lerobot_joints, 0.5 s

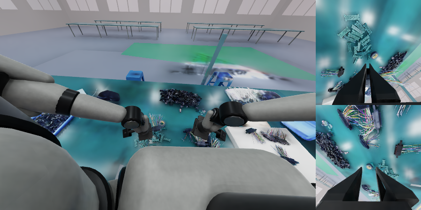R joints -90 63 -114 -133 -120 -42 -19, 310 -148 194, 37 6 -93, -86 39 -32, 35. L joints -82 57 -112 -132 -130 -44 -21, 311 120 166, 40 -10 -91, 90 24 37, 7. Torso joints 640. Base. Camera 61 62 650, 69 0 -73, 2 -100 1
{"right_j1.pos": -90.4, "right_j2.pos": 62.7, "right_j3.pos": -113.8, "right_j4.pos": -133.3, "right_j5.pos": -120.2, "right_j6.pos": -42.2, "right_j7.pos": -18.8, "right_grip.pos": 39, "left_j1.pos": -82.3, "left_j2.pos": 56.5, "left_j3.pos": -112.3, "left_j4.pos": -132.3, "left_j5.pos": -129.6, "left_j6.pos": -44.1, "left_j7.pos": -21.1, "left_grip.pos": 8, "t1.pos": 640.0, "forward.pos": 0.0, "left.pos": 0.0, "turn_left.pos": 0.0}

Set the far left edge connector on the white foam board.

{"right_j1.pos": -97.9, "right_j2.pos": 45.9, "right_j3.pos": -117.1, "right_j4.pos": -130.0, "right_j5.pos": -128.9, "right_j6.pos": -37.7, "right_j7.pos": -9.8, "right_grip.pos": 40, "left_j1.pos": -87.4, "left_j2.pos": 39.0, "left_j3.pos": -111.4, "left_j4.pos": -126.9, "left_j5.pos": -126.6, "left_j6.pos": -43.4, "left_j7.pos": -19.0, "left_grip.pos": 0, "t1.pos": 640.0, "forward.pos": 0.0, "left.pos": 0.0, "turn_left.pos": 0.0}
